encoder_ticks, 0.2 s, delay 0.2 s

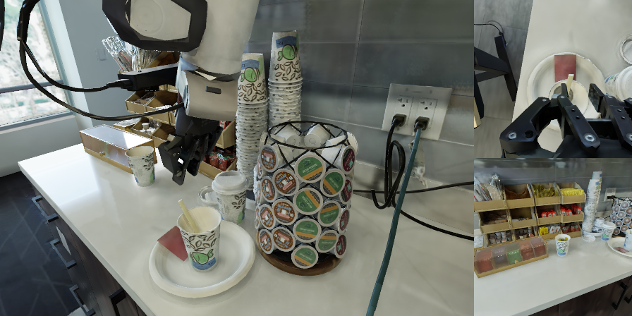R joints 56 17 -99 -122 38 105 46, 440 -236 213, 11 36 -93, 96 -28 0, 36. Camera 38 -473 453, 86 29 -42, 30 -95 -4
2690,2242,917,659,2477,3238,2570,36

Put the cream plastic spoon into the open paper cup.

2688,2239,921,660,2474,3239,2572,36
